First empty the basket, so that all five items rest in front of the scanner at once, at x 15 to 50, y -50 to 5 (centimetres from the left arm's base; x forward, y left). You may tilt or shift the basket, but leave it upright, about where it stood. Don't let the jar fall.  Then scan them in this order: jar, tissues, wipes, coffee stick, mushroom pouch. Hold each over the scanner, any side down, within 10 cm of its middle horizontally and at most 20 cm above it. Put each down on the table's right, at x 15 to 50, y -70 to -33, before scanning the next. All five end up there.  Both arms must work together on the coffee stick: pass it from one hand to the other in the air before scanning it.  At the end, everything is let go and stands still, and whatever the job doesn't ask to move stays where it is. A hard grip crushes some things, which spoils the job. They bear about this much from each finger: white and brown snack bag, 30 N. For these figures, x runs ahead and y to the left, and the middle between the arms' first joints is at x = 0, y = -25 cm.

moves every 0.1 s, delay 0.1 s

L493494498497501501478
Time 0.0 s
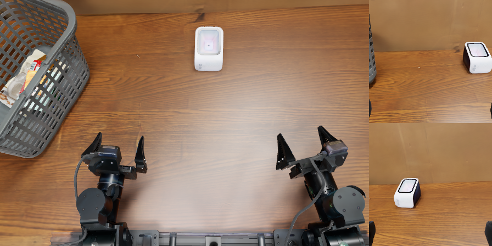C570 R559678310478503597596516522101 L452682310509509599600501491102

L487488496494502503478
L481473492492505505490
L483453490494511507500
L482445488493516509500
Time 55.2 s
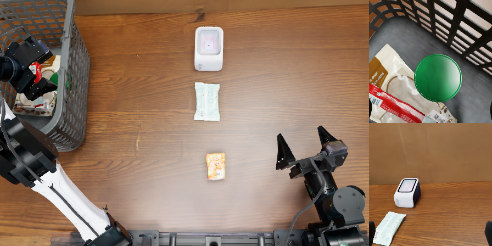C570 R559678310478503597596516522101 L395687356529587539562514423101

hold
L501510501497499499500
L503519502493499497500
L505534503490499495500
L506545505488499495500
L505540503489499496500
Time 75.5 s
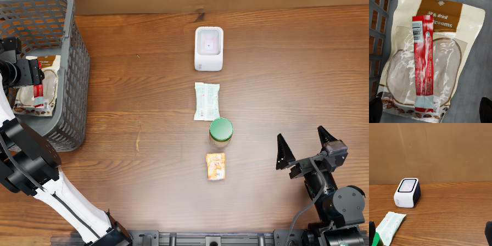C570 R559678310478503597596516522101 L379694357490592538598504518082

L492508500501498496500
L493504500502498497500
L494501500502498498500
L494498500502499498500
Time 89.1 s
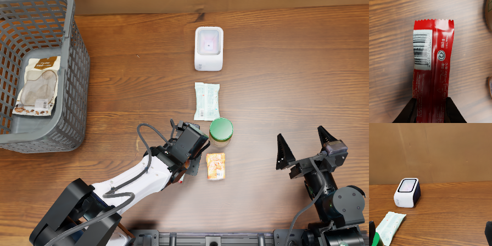C570 R559678310478503597596516522101 L490724306508593535597501474022

L504498510506498499500
L504499510506499499500
L503499510506499499500
L503499510506499499500
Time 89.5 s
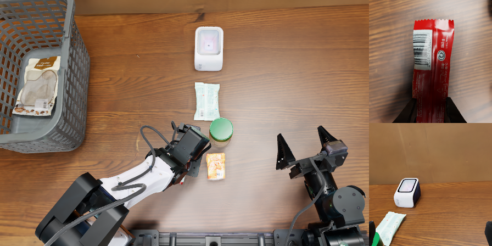C570 R559678310478503597596516522101 L491728305508593536597501474022

L503498510506499499500
L503497509505499499500
L502497508504499500500
L501497507504499500500
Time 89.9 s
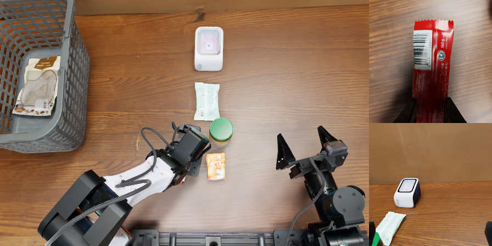C570 R559678310478503597596516522101 L491728306509592537597501474022

L501497506504499500500
L501497506503499500500
L501497506503499500500
L501497505503499500500
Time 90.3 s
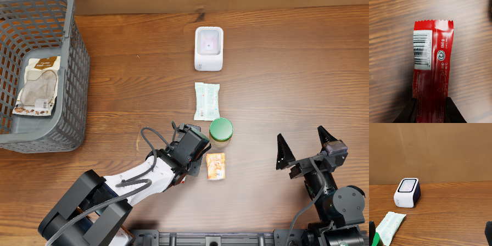C570 R559678310478503597596516522101 L491728307509592538597501474022

L501497505503499500500
L501497505503499500500
L501497506503499500540
L501497505503499500540
L500497505503499501540
L499497504503499501540
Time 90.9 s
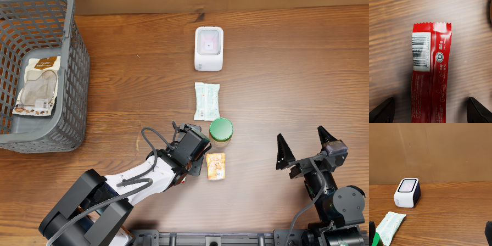C570 R559678310478503597596516522101 L492729307510592538597501474066

L500497504502499500530
L500496503502499500510
L501496503
L502496503
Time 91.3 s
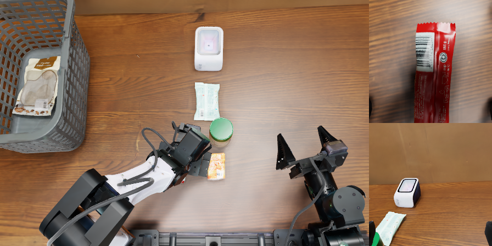C570 R559678310478503597596516522101 L491729307508592539597502475101

L502496503
L502486501
L501476498
L499460499
